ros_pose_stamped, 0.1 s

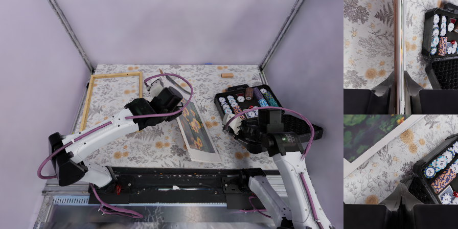R 194 -238 178, 50 52 -69, 86 -35 36, 0. L 263 -2 234, 69 -27 -68, 24 -80 56, 10. Camera -121 11 854, 51 2 -86, 0 -100 -2
right_pose: {position: {x: 0.1939, y: -0.2383, z: 0.1782}, orientation: {x: -0.723, y: -0.569, z: -0.387, w: 0.053}}
right_gripper: {position: 0.0000}
left_pose: {position: {x: 0.2632, y: -0.0022, z: 0.2340}, orientation: {x: 0.889, y: 0.219, z: 0.328, w: 0.232}}
left_gripper: {position: 0.0103}

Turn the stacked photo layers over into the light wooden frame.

right_pose: {position: {x: 0.1898, y: -0.2285, z: 0.1745}, orientation: {x: -0.724, y: -0.560, z: -0.394, w: 0.089}}
left_pose: {position: {x: 0.2726, y: 0.0258, z: 0.2696}, orientation: {x: 0.918, y: 0.186, z: 0.305, w: 0.172}}
left_gripper: {position: 0.0000}
